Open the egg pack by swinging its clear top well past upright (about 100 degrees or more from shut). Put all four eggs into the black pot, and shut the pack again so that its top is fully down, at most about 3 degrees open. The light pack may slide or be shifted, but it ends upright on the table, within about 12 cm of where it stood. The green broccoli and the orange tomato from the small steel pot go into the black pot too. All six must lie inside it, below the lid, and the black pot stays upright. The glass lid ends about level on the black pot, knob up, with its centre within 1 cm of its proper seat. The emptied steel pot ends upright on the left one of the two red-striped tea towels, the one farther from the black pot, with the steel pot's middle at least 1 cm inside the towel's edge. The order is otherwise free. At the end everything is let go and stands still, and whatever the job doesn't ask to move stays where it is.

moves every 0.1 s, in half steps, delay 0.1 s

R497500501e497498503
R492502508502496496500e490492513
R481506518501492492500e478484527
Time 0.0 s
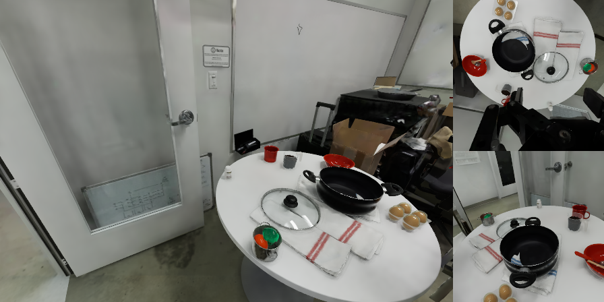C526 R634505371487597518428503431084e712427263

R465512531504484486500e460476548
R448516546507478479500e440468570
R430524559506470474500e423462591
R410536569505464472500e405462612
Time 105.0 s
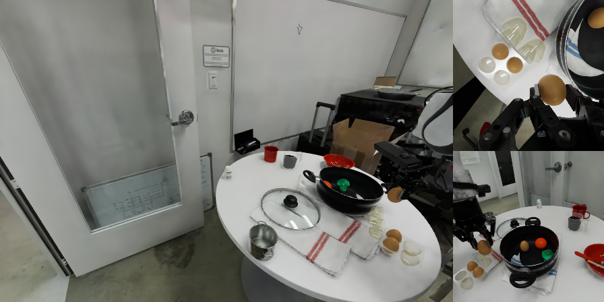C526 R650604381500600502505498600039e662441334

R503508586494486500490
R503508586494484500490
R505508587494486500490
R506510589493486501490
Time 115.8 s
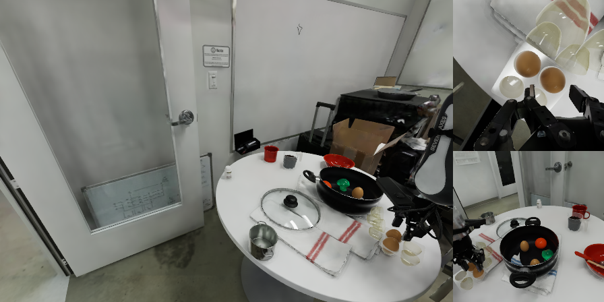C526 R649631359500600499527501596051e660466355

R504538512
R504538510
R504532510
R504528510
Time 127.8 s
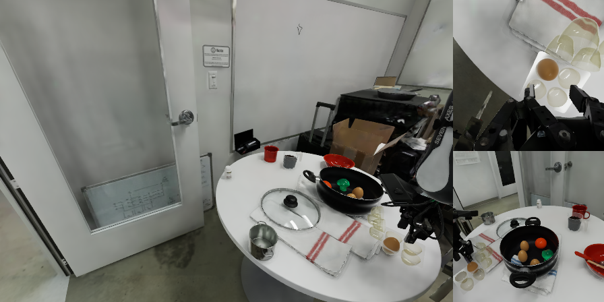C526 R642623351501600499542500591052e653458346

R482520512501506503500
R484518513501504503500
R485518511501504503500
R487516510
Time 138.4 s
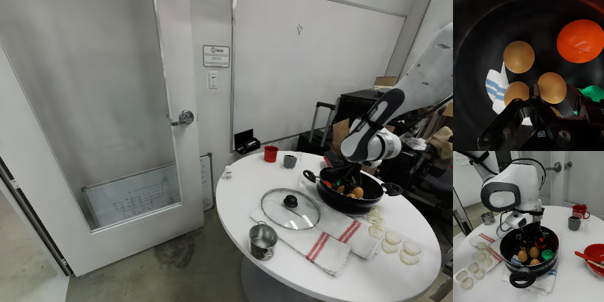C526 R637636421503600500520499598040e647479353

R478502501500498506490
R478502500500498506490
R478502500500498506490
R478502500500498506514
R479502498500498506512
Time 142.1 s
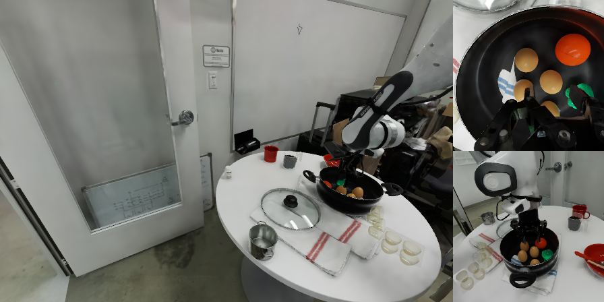C526 R633621417501600496516504599052e646468348

R491454438470462488500
R491466433469458487500
R487474432469458487500
R482478434470456488515
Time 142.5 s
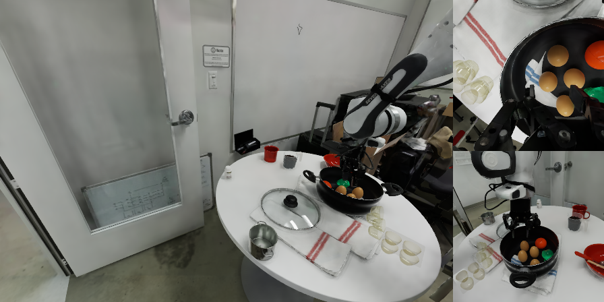C526 R631615405509597479497521598052e646462344

R481478438470456488515
R479480441470456488512
R476480442470456489500
R476480444470456489500
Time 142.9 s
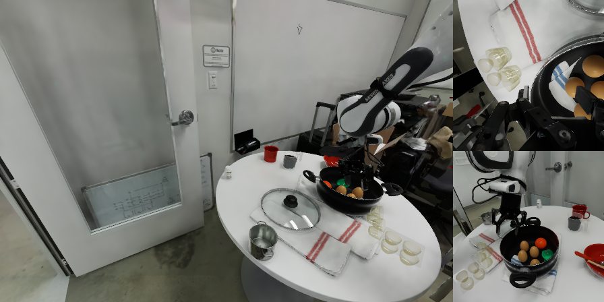C526 R628610391523590464476541588066e643461340

R474482443470456489500
R472484443470456489500
R472486447472458490500
R476496468481468494500
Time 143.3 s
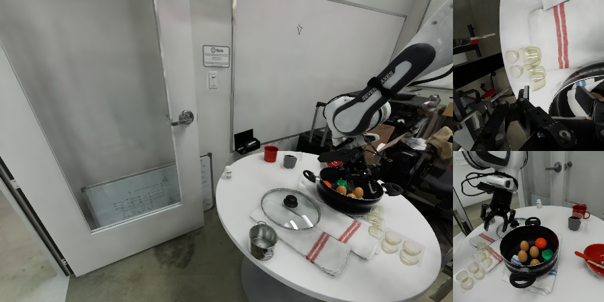C526 R626606380535583456464555575066e641461338

R480506476481470494500
R484514480481470494500
R486518486482472492500
R484532496489480495500
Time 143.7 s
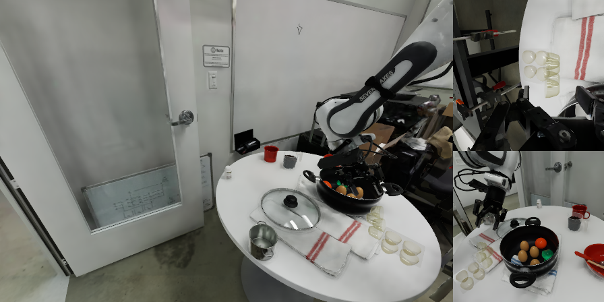C526 R624603374544576453456564563066e639463337

R486540503494486498500
R488542508496490498500
R489540511499492497500
R488538512501494498500
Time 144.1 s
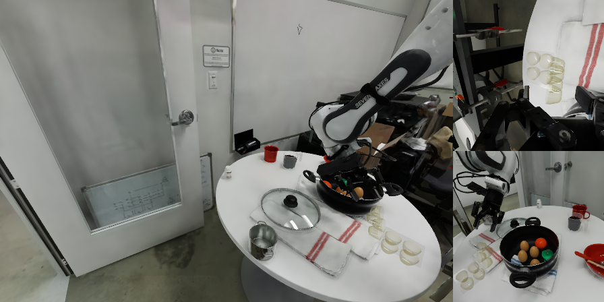C526 R624606372547574452454567558066e637466338

R486538512
R487538510500494500500
R486532512
R488528514
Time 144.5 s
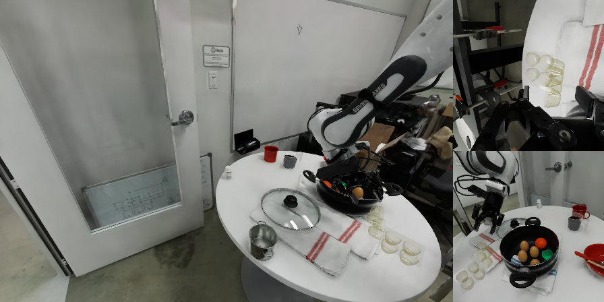C526 R624609371548573452454568557066e636468338

R487524516
R489522517
R489522517
R490520513
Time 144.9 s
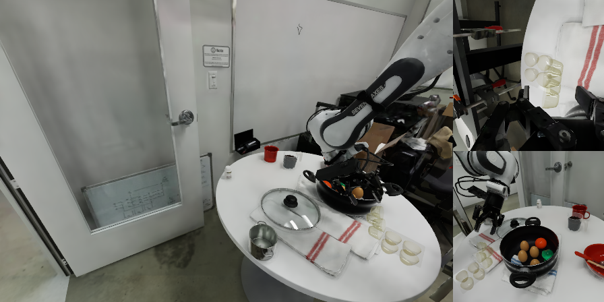C526 R623610371548574453453567557066e636469338

R494516510
R497510507
R500504504
hold
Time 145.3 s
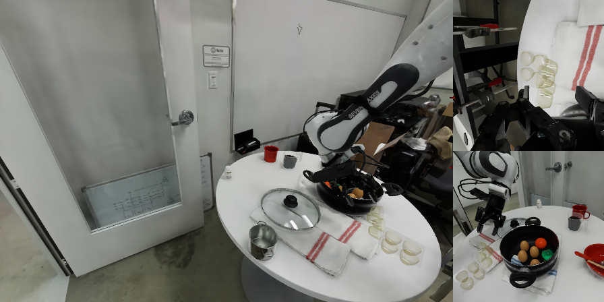C526 R622612373549574453452567556066e635471339

hold
R499496497
R499496497
R499496497
R499496497
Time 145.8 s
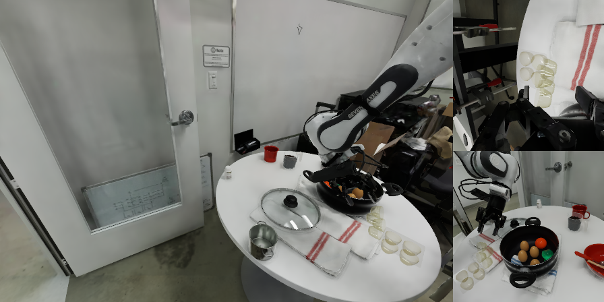C526 R622612373548574453452567557066e636471340

R501496498
R501496498
R501496498
R501496498
R501496498
hold
R503498497
R503500497
R503500497
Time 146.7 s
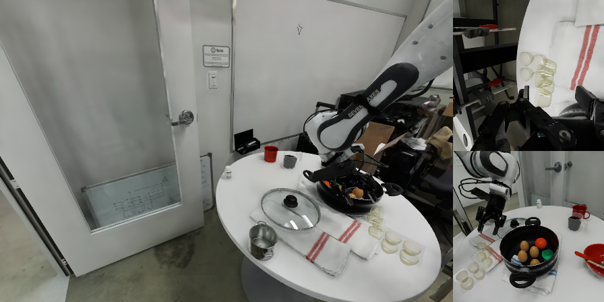C526 R622612373548574453453567557066e636471340

hold
hold
hold
hold
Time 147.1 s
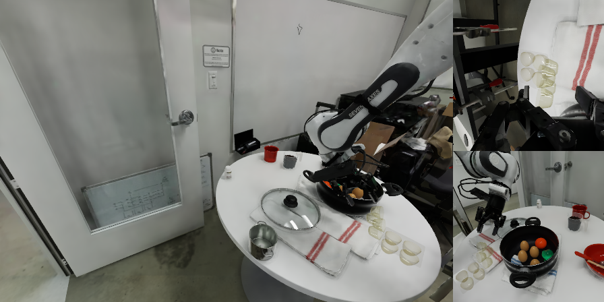C526 R622612373548574453453567557066e636471339

hold
R508514492
R514522486
R520528483
R520528483
R515526485
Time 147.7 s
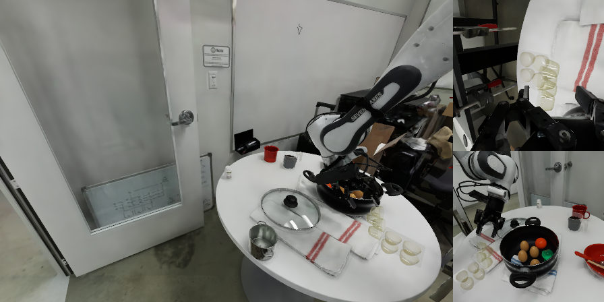C526 R625614370548574453452567557066e636471339

R512522488
R508518492500502500500
R505518493
R505520493
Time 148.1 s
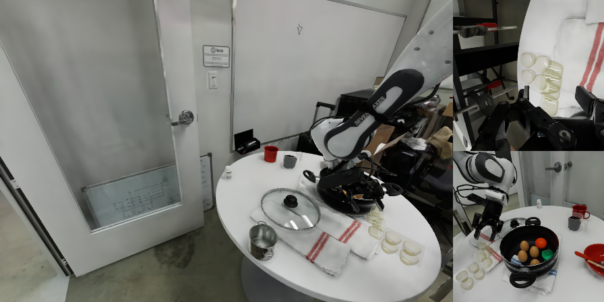C526 R626616369549574454453567557066e636471339

R506522492
R503520493
R502518496
R498514499
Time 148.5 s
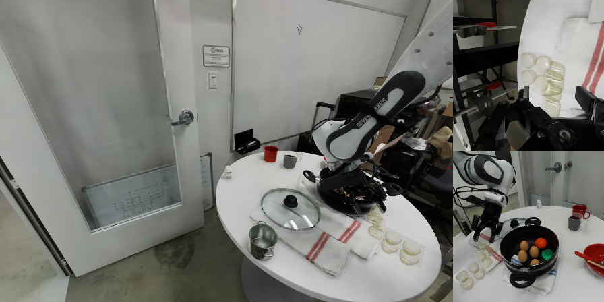C526 R628618368548574454453567557066e635471339

R496514500
R496512500
R496512500
R496512500
R496512500498502499460
R495508502498502499460
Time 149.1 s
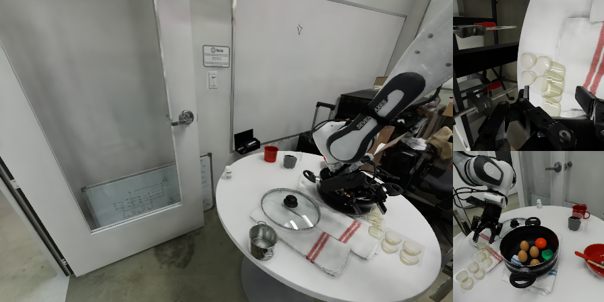C526 R628618367549574454453567557063e635472339

R495506502499502502460
R495502502499502502460
R497498501499502502460
R499496502497500501460
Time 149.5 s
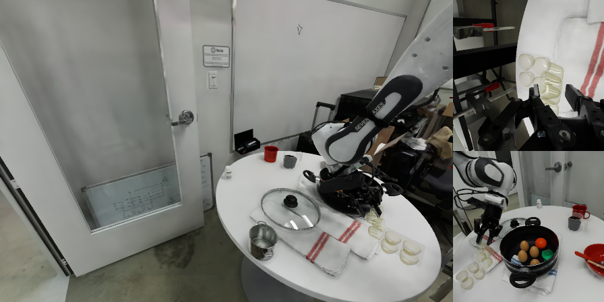C526 R627620368548574453453567558040e635473340

R502498501498500499461
R502498501498500499461
R503496499
R503496499
R503496499
R503496499
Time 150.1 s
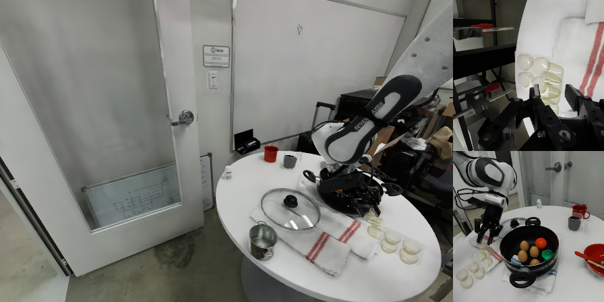C526 R627619368548574453453567558039e635473340

hold
hold
hold
hold
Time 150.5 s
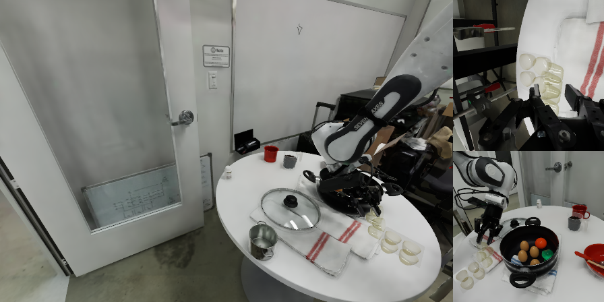C526 R627619368548574453454567558039e635471339

hold
R506494490512498512490
R514488482524498521490
R524480469535500530490
R533474457542500535490
R543472449545500536490
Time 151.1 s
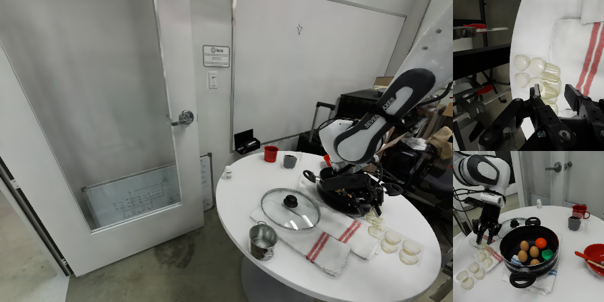C526 R627619367540584462447555565038e638464336

R549472445547500537490
R558476444547500537490
R566478447548500535490
R578484455546500535490
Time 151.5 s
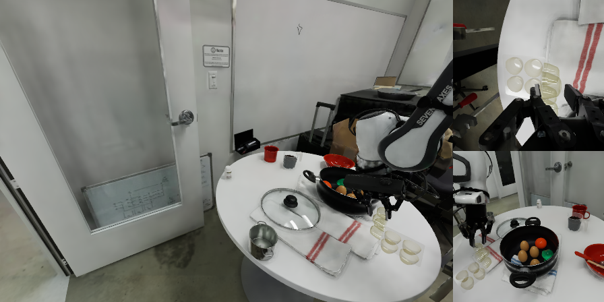C526 R632617363522596483439527574038e643452331

R583484463544500534490
R587482480538500533490
R586480497533500529490
R575480508527500524490
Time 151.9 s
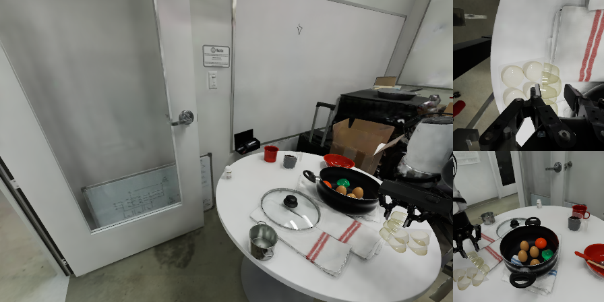C526 R644617360507600503437502578037e648450334

R561486515520498519490
R542490513515496515490
R530492512512496512490
R520492510509496510490
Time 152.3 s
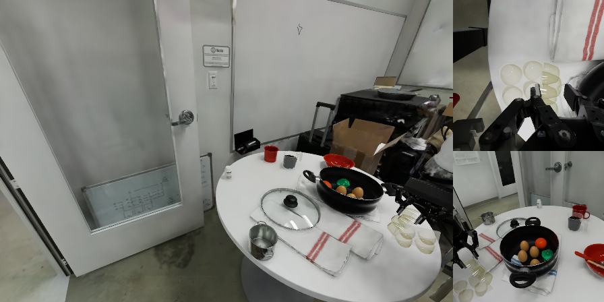C526 R654617364500599512438491578037e654452342

R515492506508496508490
R512492503508496508490
R510490502508496508490
R510492502506496507490
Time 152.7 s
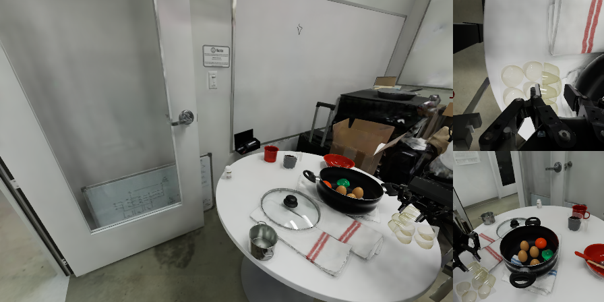C526 R656617366498599514438488578037e657454345

R508494506505496504490
R508494508505496504490
R502494505505496504490
R500494504503496503490
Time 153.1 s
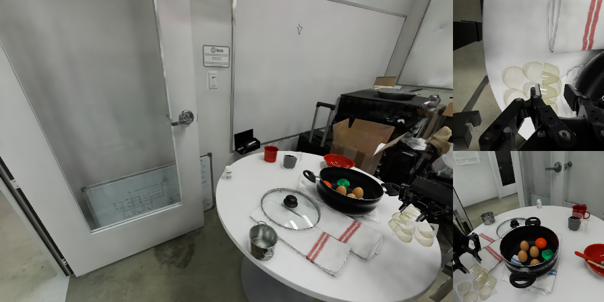C526 R657617367497599515439487578037e658455347

R499494502503496503490
R499492502503496503490
R499492502503496503490
R499492502503496503490
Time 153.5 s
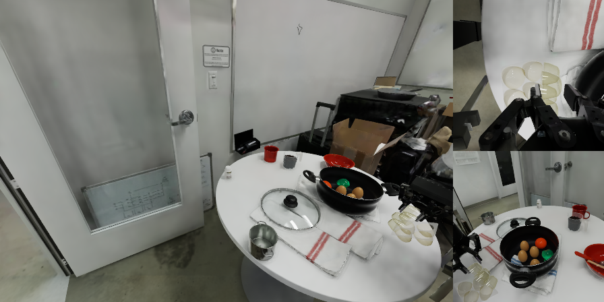C526 R657617367497599515438487577037e658455347

R500492500
R503494499
R503496497
R504496495
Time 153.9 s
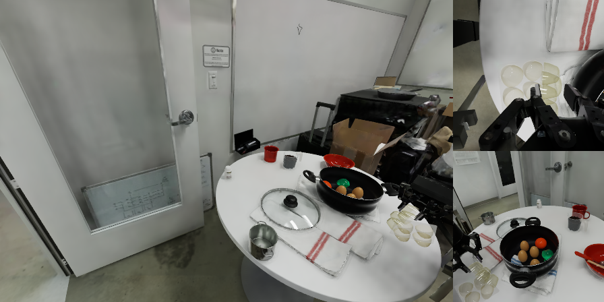C526 R657617367495599516437485577037e659455347

R502498496
hold
hold
hold
